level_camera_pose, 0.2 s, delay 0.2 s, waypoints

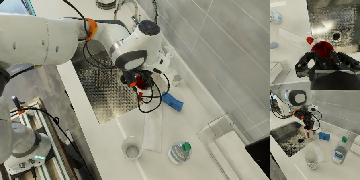R 42 763 443, 0 100 1, -35 -1 94, 51. Camera 895, 0 88 47, 100 0 0
R511691361500600501465499594051

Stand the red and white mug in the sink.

R511698373499600501459499591070
